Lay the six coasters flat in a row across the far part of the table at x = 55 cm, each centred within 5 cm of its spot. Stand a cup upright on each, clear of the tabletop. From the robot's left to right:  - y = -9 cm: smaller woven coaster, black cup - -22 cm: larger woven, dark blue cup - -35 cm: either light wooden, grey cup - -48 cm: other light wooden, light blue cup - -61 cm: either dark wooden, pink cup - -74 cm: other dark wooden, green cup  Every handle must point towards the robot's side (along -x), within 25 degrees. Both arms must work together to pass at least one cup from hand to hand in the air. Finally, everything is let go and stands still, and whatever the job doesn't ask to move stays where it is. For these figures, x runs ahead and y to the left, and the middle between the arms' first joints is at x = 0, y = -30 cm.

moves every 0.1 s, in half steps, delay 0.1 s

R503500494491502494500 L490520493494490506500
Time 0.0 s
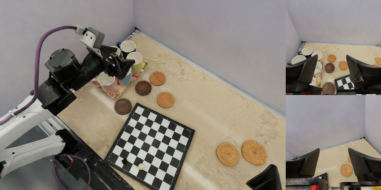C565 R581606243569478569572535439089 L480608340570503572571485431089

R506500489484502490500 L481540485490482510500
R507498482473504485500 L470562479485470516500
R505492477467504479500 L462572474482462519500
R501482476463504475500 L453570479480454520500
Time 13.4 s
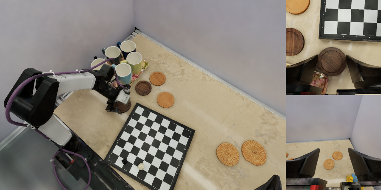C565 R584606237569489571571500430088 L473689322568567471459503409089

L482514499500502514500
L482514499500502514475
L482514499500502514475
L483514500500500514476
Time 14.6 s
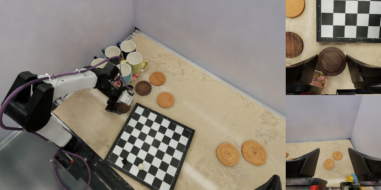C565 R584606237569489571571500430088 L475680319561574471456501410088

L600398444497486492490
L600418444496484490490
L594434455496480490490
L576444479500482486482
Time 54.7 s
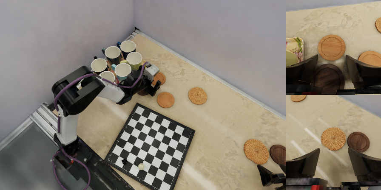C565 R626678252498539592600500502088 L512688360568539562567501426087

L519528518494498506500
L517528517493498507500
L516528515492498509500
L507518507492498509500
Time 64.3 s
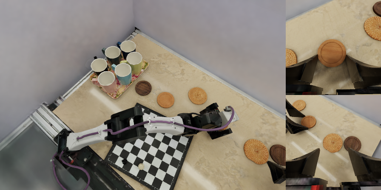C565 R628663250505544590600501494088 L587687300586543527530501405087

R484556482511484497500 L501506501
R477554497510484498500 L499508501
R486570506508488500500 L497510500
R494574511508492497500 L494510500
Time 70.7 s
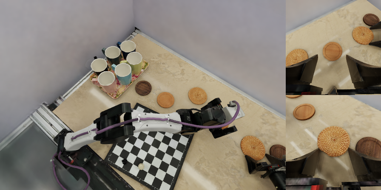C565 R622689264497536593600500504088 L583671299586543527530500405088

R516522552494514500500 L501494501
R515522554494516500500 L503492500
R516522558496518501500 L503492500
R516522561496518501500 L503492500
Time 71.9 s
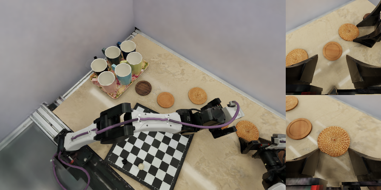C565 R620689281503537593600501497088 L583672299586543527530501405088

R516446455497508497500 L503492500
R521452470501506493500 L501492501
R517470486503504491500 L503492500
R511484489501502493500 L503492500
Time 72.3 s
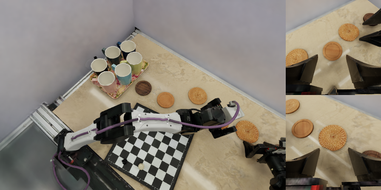C565 R622684276505539592600503493088 L583672299586543527530501405088

R510484490501502493500 L503492500
R513482493501502493500 L503494500
R511480494503502491500 L501492501
R511480497503500491500 L503494500
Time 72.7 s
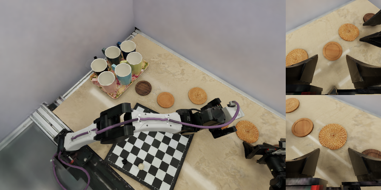C565 R621684276505539592600503493088 L583672299586543527530501405088

R510484498501500493500 L503494500
R508490500 L501494501
R506498500 L501494501
hold
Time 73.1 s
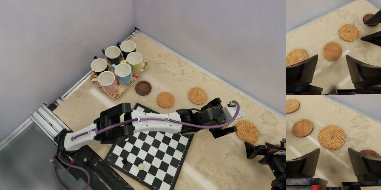C565 R622682275506539592600500494088 L583671299586542527530500405088

hold
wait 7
R504498501
hold
hold
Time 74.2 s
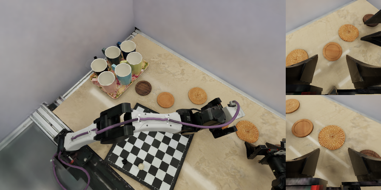C565 R622682275506538592600500494088 L583671299586542527530500405088

hold
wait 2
R499480499 L498494528500504500500
R500454500 L494488558500506503500
R500446500 L494488558500508503500
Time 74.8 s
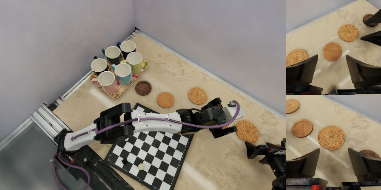C565 R622682275506539592600501493088 L584670300587542527529501404088

R501430501504496499500 L487492579500508506500
R500428500506490497500 L483506581499510510500
R497434497506484500500 L482514575497516514500
R490454496504484501500 L486522545496514513500
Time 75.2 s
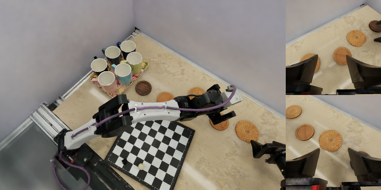C565 R625672276506538592600499494088 L583663316588539528530501405088

R484480499509476503500 L486546545496516516500
R480502500510470504500 L485578547495516520500
R480516503513464504500 L487590560495518523500
R483524503511470506500 L491592541493516521500
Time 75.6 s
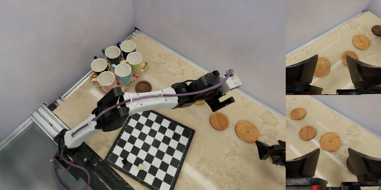C565 R626667275499534594600496502088 L583657326590536525526502404088

R479556502507476510500 L488618547493514524500
R472572500503478511500 L491634544492514526500
R476576502504480510500 L498638542492514523500
R479562502503484508500 L495630526490514521500
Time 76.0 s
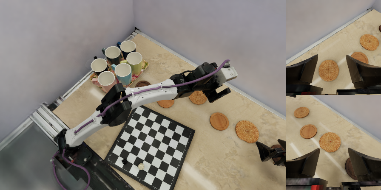C565 R626672275492532594600497509088 L584662336590537523524503403088

R482544504504486507500 L490632513489510523500
R486526503504490504500 L493624501492510520500
R486518503504490504500 L501612493493510516500
R487520504504492504500 L500610492493510516500
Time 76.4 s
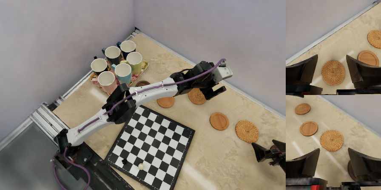C565 R625675275490532594599498511088 L584670341589540522523503403088

R487520504504492504500 L500608489490508516500
R489518503504492504500 L498602487492508514500
R490516502501494504500 L496598487492506514500
R494508500 L494598486490506516500
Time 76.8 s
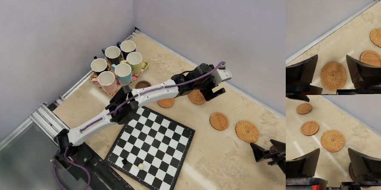C565 R624678275486531594599500515088 L585674341589541521522503402088

L496596487492506514500
L496596487492506514500
L491596486490506516500
L490590485490506516500
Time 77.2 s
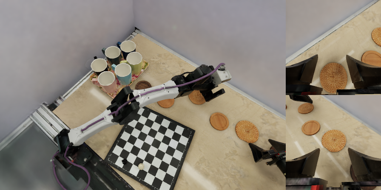C565 R623678276485530594599500516088 L586677341589540521522503402088

L490584485492506514500
L488580483492506514500
L488580483492506514500
L488580483492506514500
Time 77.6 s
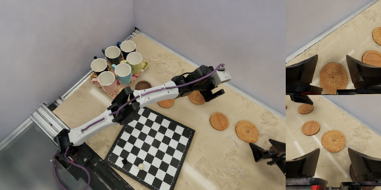C565 R623677276485530594599500516088 L586677341589540521522503402088

L489578486492506514500
L489570489493504513500
L490548490494504511500
L494518494497502506500
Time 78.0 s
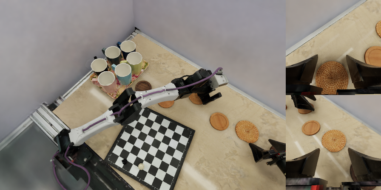C565 R623678275485530594599500516088 L585688339587546518519501402088

L499496499
L501488501
L501488501
L501488501
L501488501
L501488501
L501488501
L501490501
L501488501
L501490501
L501490501
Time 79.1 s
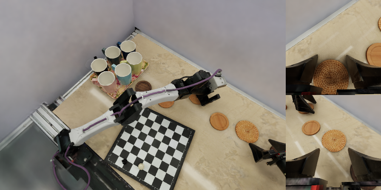C565 R623678275485530594599501516088 L585689339586547517519500402088

L501490501
L501490501
L501490501
L501490501
L501490501
L500498503
L500506503
L494510503
L489514500
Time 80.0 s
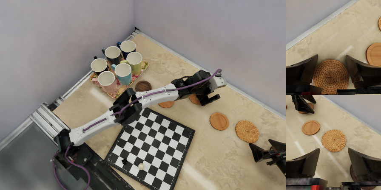C565 R623678275485530594599500516088 L585689339587547517519501402088

L482514499
L476514499
L470518499
L465522499
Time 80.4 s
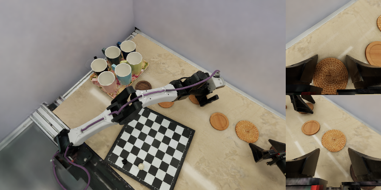C565 R623678275485531594599500515088 L583689338587546517518501402088

L460522506
L459522516500502503500
L456522527
L452522535
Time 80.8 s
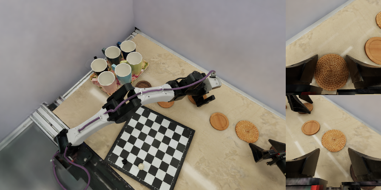C565 R623678275485531594599500515088 L579689339588545515517500401088

L444522540
L441522543500496506500
L437524545500496506500
L434522545500494506500
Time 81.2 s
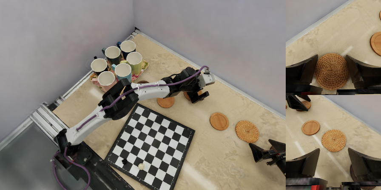C565 R623678275485531594599500515088 L572689344588545516517501402088

L428522548500494506500
L423522550500494506500
L417522553500492506500
L412522553499492504500
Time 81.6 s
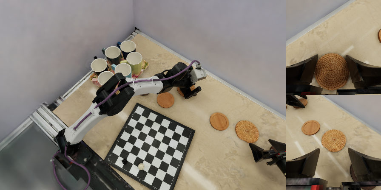C565 R623678275485531594599500515088 L563688352587545518520501402088

L407522552499492504500
L404522549499492504500
L424524535499494504500
L421524529499494504500
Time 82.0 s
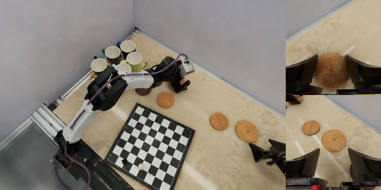C565 R623678275485531594599500515088 L550688360586545522524501403088

L420524525499494504500
L427524518499494504500
L417522522500492506500
L411522522499492504500
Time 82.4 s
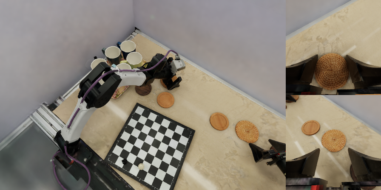C565 R623678275485531594599500515088 L541688364586545525527501404088

L415524515499494504500
L425524511499494504500
L452522503
L472522495
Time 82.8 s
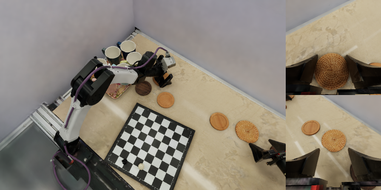C565 R623678275485531594599500515088 L531688368585545528531501405088

L490498493
L497474494
L501448496
L508422500
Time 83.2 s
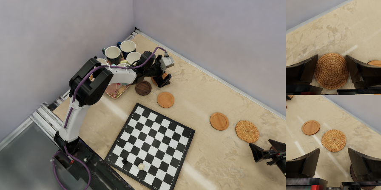C565 R623678275485531594599500515088 L530688367584547527530500405088

L511426506
L509444508
L503476503
hold
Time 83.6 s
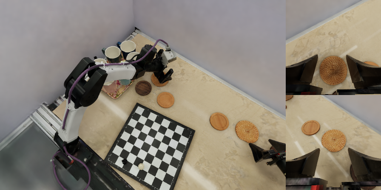C565 R623678275485531594599500515088 L531679368585546527530501405088

hold
hold
L503494503
L503494503
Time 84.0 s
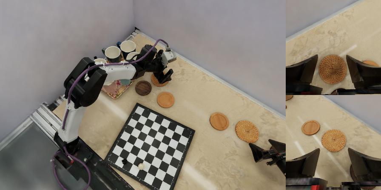C565 R623678275485531594599500515088 L530679368584547527531500405088

L503494503
L504494501
L503494500
L504496499
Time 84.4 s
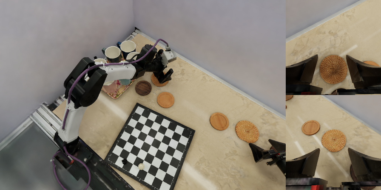C565 R623678275485531594599500515088 L530679368584547528531501405088

L503498497
L503498497
hold
hold
hold
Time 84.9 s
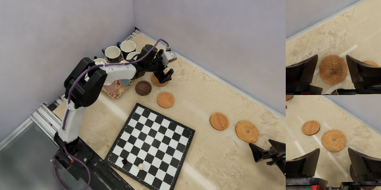C565 R623678275485531594599500515088 L531679368584547528531501405088

hold
R496476524504494501500 L500468500
R492452551508486500500 L500436500
R491412552510482501500 L500396500
R479394547509478508500 L500362500
R467432499502486516500 L497366497
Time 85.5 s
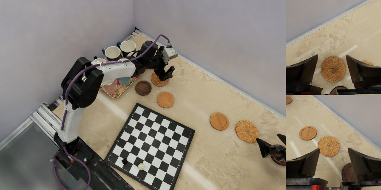C565 R628665282484526595598492518088 L532667369585545529531502405088

R468468458495494517500 L491390492
R472498425489502517500 L489424486492500509500
R477522430492504511500 L487446485487502513500
R482538444494506506500 L487448485487502513500
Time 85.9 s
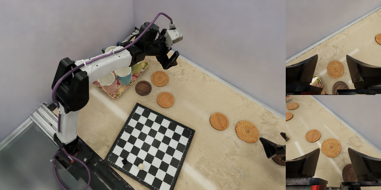C565 R627664276483528594598499518088 L532645370586542530531504405088

R478560465496504501500 L489440486489500511500
R480576489 L489442486490500510500
R486572506 L489452486490500510500
R494560511501500493500 L489478486489500511500
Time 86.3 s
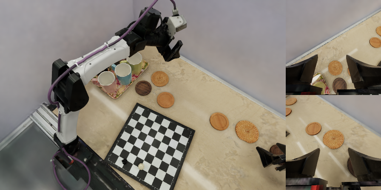C565 R625672271486530594599501515088 L532630370586541530531504405088

R492568514 L489510489489500511500
R485572516 L491536492487500513500
R482570516 L494548494487500513500
R480560514497500506500 L497544497490500510500
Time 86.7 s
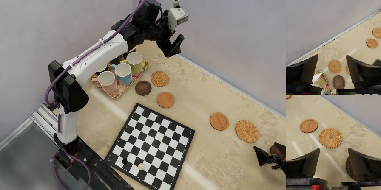C565 R627678272487529595599497514088 L531626368585543529531503405088

R480554512496500507500 L500538500492500509500
R480548509496500507500 L501536501493500507500
R479546510496500507500 L501534501494500506500
R477548509496498507500 L503532503494500506500
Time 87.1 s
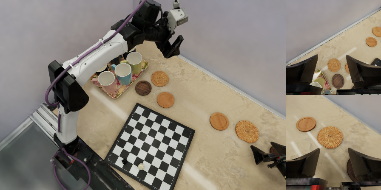C565 R627682274488529595599496514088 L531627368585545529531502405088

R477550509494498509500 L503528503496500504500
R476552507494498509500 L503524503
R477546506494500509500 L501510501
R477536506494500509500
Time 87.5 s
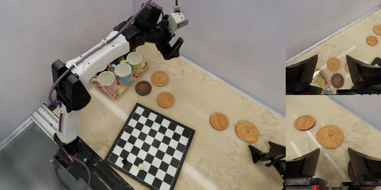C565 R627685274488529595599496514088 L531632368584548528531501405088

R479530504496500507500 L500494500
R477530503496498510500 L500494500
R476532502496498510500 L500494500
R476532502496498510500 L500494500
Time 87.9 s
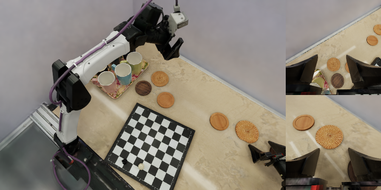C565 R627685275488529595599496514088 L531632368584548528531501405088

R477530500496498510500 L500494500
R484520502496498507500 L500496500
R494506500 L500496500
L500496500
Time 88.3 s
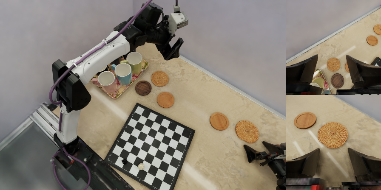C565 R624689275486530594599500515088 L531632368584548528531501405088

L500496500
L500496500
L500496500
L500496500
L500496500
L500496500
L500496500
L500496500
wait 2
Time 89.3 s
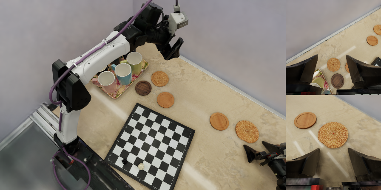C565 R624689275486530594599500515088 L531631368584547528531501405088

hold
R499506507
R496514513
R495516520
R493516527
R493514538
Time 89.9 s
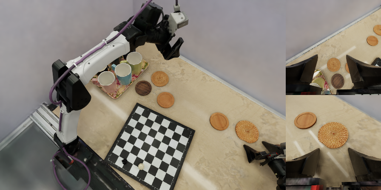C565 R623689276486530594599500515088 L531631368584547528531501405088

R493512544
R505512549
R513514549
R523514553501500499500
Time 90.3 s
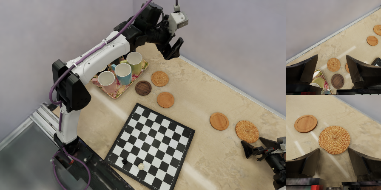C565 R623689281484531594599501516088 L531631368584547528531501405088

R525512552
R523512556
R518514559500498500500
R514514566
